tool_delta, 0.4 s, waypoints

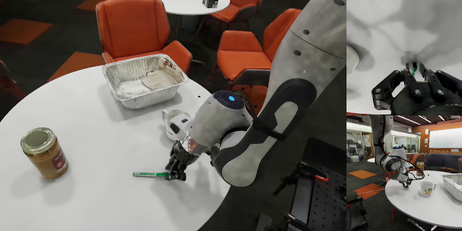R 33 638 369, -34 94 -1, 2 0 -100, 34. Camera 660, 5 71 70, 100 -7 0

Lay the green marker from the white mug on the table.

R490502437500500500555
